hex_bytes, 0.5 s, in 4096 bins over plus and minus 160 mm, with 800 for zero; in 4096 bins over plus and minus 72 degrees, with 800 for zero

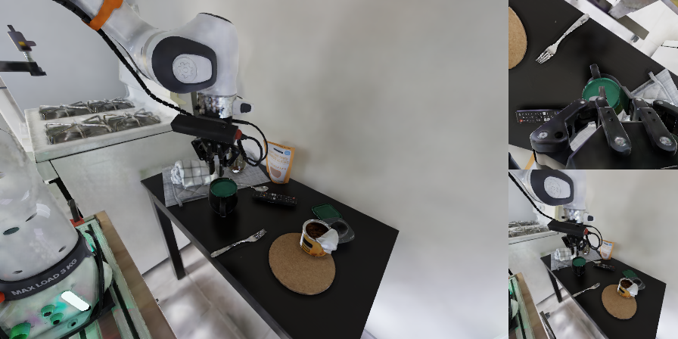R -96 299 467, -7 100 4, -97 -8 24, 22. Camera 510, 2 53 85, 100 -3 0

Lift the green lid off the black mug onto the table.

68794AAAC83981B6EABD8
